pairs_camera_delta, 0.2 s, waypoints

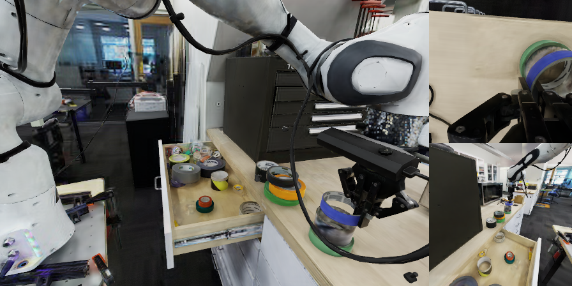R 288 149 411, -4 93 37, -33 -36 87, 5. Camera 388, 2 -93 -36

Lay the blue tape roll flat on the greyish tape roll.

position x=+2 y=+2 z=+8 rotation rx=-0.8 ry=+0.6 rz=-0.2 grip=-5
